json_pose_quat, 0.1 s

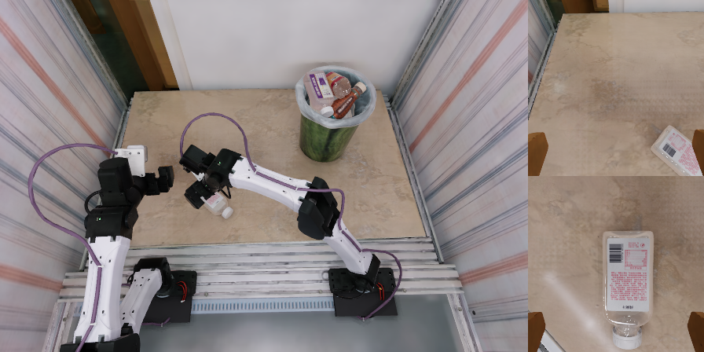R 262 170 138, 24 33 -91, 75 -66 -4, 92. L 258 313 264, 82 3 -57, 4 -100 -1, 92. Camera -161 -1 969, 49 -1 -87, -2 -100 0
{"right": {"position": [0.262, 0.170, 0.138], "rotation": [0.104, -0.894, -0.397, -0.180], "gripper": 0.092}, "left": {"position": [0.258, 0.313, 0.264], "rotation": [0.011, -0.885, -0.015, -0.466], "gripper": 0.092}}

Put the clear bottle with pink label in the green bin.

{"right": {"position": [0.261, 0.157, 0.110], "rotation": [0.069, -0.900, -0.403, -0.151], "gripper": 0.093}}
